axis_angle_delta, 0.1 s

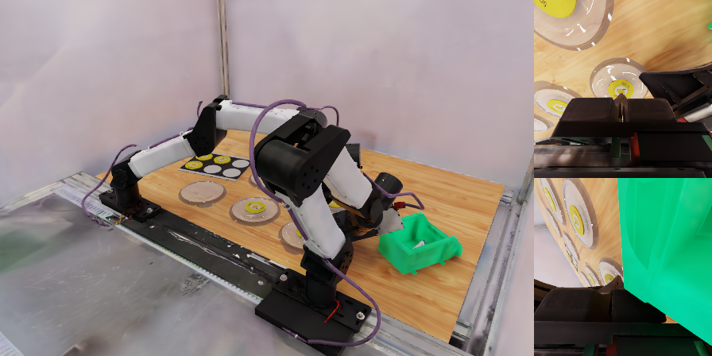R 206 -233 25, 56 42 -71, -41 -60 -68, 0. L 193 -175 48, 19 -9 -98, -38 -92 1, 0. Camera -532 -560 621, 71 51 -49, 59 -81 0

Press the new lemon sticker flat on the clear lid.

right position: -2.6 0.4 -1.7; rotation: 0.10 0.99 -0.13 7.8; gripper: 0.0
left position: 0.0 -0.1 0.2; rotation: -0.84 -0.54 -0.03 0.5
